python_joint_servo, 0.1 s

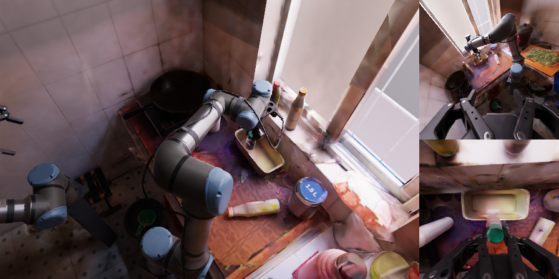R joints -87 -107 -88 -75 91 32, 607 -386 205, 0 -1 -100, -49 -87 1, 39. L joints -130 -34 -88 -102 86 25, -9 91 634, 50 -54 -68, -85 -47 -25, 88. Camera -153 -593 1291, 49 28 -82, 49 -87 0
right.servo_j([-1.522, -1.875, -1.540, -1.309, 1.593, 0.558])
right.gripper.move(0.039)
left.servo_j([-2.274, -0.595, -1.535, -1.780, 1.504, 0.429])
left.gripper.move(0.088)

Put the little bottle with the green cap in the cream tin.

right.servo_j([-1.626, -1.917, -1.495, -1.316, 1.591, 0.455])
right.gripper.move(0.000)
